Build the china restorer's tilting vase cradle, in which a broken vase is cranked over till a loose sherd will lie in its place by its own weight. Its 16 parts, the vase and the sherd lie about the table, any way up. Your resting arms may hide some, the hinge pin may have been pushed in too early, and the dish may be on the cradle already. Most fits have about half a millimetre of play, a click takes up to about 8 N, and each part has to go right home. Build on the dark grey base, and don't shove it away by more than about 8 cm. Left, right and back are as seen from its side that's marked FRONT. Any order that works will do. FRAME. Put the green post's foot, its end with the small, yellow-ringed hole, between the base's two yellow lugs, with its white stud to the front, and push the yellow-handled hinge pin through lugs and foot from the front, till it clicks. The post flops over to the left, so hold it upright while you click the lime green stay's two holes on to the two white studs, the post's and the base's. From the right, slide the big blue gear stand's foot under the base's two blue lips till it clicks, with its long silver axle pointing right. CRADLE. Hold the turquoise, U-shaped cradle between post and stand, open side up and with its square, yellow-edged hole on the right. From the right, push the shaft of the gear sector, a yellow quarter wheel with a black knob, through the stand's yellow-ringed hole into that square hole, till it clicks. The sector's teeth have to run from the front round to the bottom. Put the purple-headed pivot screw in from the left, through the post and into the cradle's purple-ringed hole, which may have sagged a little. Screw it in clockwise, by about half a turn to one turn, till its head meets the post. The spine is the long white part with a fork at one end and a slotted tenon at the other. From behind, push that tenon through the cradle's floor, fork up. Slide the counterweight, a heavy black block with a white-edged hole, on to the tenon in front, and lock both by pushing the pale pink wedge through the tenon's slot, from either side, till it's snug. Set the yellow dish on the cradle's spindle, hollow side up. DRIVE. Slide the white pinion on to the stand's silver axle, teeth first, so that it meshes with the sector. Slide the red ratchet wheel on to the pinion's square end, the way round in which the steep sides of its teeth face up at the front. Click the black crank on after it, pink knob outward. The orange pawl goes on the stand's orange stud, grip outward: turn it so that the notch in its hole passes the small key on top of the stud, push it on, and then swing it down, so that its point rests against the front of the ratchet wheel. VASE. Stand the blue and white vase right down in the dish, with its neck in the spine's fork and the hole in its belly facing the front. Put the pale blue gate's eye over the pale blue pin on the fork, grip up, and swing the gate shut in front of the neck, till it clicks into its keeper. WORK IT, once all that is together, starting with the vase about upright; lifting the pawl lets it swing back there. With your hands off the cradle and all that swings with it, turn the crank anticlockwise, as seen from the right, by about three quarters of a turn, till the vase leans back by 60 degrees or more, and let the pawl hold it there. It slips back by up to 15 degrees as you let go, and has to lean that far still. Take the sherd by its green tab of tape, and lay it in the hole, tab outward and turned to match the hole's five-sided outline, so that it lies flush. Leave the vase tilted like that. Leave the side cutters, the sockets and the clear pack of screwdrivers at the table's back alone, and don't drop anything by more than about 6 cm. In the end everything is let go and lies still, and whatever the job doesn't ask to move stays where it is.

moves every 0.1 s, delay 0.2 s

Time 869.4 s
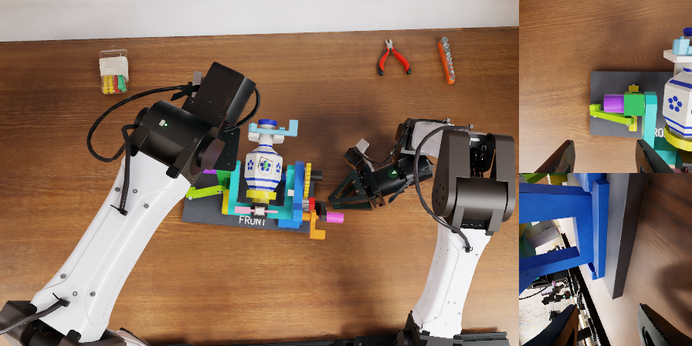C569 R541718317411536471537593500039 L479664326492590542599513493039

R505502498 L492512496495503500500
R506502498 L491512497495503499500
R506502499 L491512496495502499500
R505502499 L494512496495502499500
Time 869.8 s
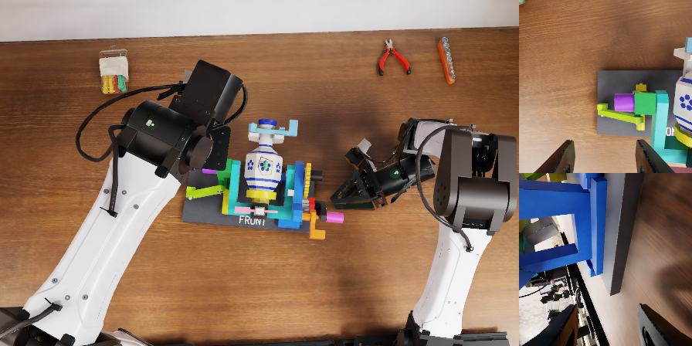C569 R542718317411536470537593500039 L476663326491591541599513492039

R503502499 L497512496495502499500
R502502498 L499513496495502499500
R502502499 L499513496495502499500
R502502499 L499513496495502499500
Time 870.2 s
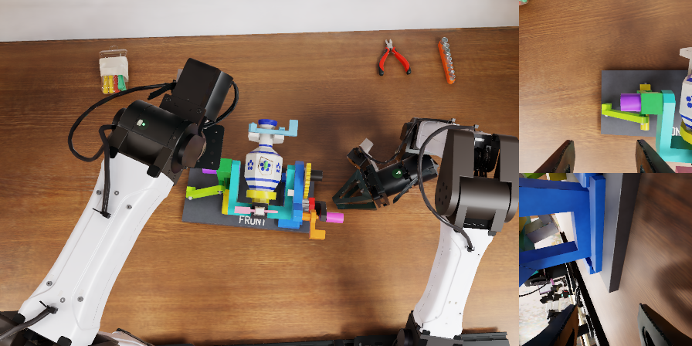C569 R543718317411536471537593501039 L474663326492591541599513492039

R502502499 L499513496496502499500
R501502499 L500510497497502500500
L501506498
L501502499
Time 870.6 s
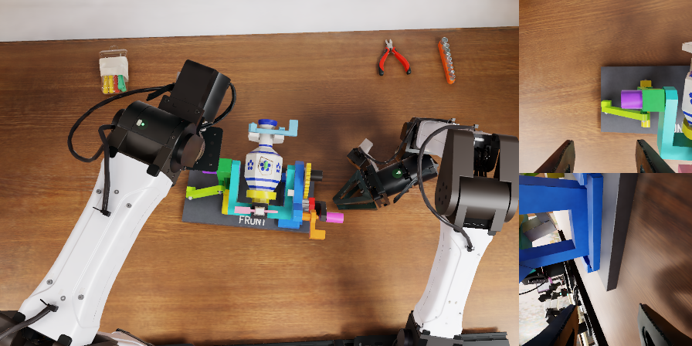C569 R543718317412537470538592501039 L474665325492592539599512490039

hold
hold
hold
hold
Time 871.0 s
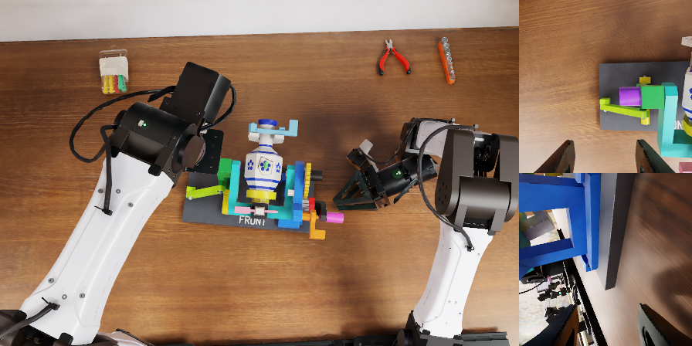C569 R543719317412537469538592501039 L474666325493592538599512489039

hold
hold
hold
hold
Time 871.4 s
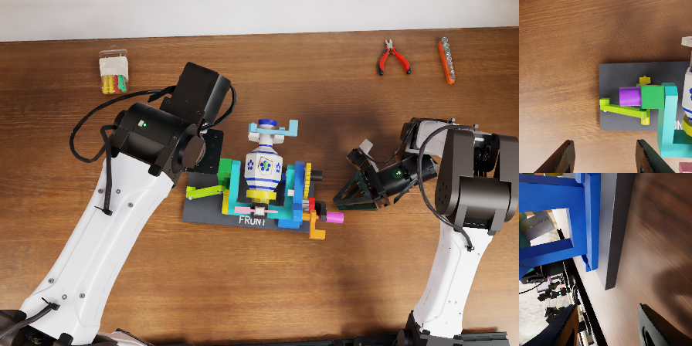C569 R543719317412537469538592501039 L474666325493592538599512489039

hold
hold
hold
hold
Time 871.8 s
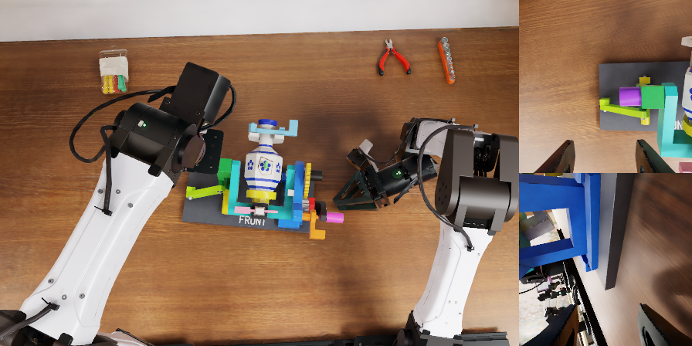C569 R543719317412537469538592501039 L474666325493592538599512489039

hold
hold
hold
hold
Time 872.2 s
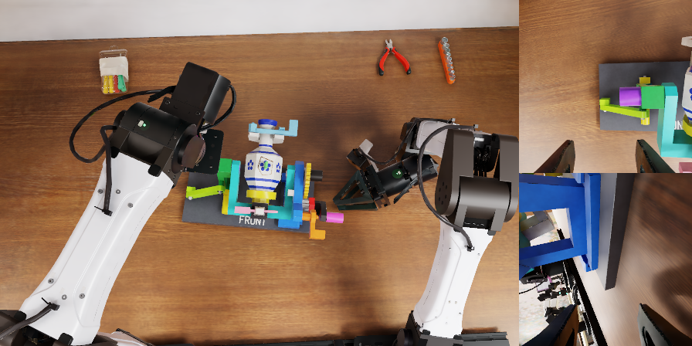C569 R543719317412537469538592501039 L474666325493592538599512489039

done
